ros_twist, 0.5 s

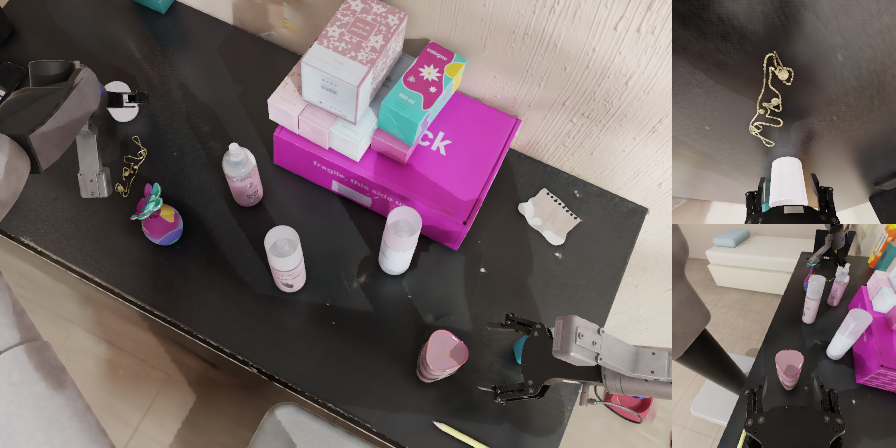R 341 -82 184, -20 79 -57, 97 24 -1, 70. L 488 652 33, 43 25 -87, -50 87 0, 69. Camera 120 31 1030, 32 17 -93, 46 -89 0

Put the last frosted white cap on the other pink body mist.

right_twist: {linear: {x: 0.000, y: 0.000, z: 0.000}, angular: {x: 0.00, y: 0.00, z: 0.00}}
right_gripper: {position: 0.070}
left_twist: {linear: {x: 0.001, y: 0.001, z: -0.006}, angular: {x: 0.00, y: 0.00, z: 0.00}}
left_gripper: {position: 0.066}
